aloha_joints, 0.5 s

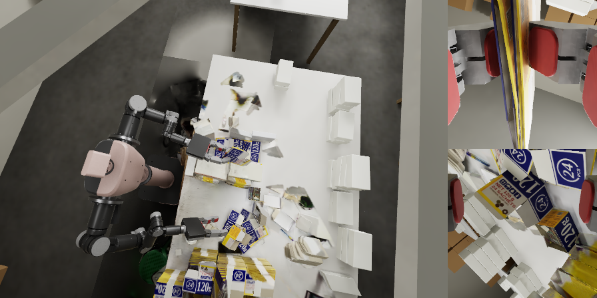R joints -63 89 -145 113 -17 -89 -11, 652 -239 204, 81 12 -57, -55 50 -67, 106. L joints 38 88 101 110 -6 -75 -26, 635 184 418, 98 -17 -8, 14 95 -28, 11. Camera 621 -17 1522, -3 22 -97, 98 17 1
[0.665, 1.530, 1.758, 1.925, -0.100, -1.309, -0.462, 0.11, -1.094, 1.546, -2.529, 1.969, -0.298, -1.557, -0.190, 1.00]

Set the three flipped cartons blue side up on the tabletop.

[0.260, 1.399, 2.019, 1.593, -0.429, -1.337, 0.214, 0.10, -1.474, 1.553, -2.439, 1.869, -0.826, -0.806, 0.083, 0.95]
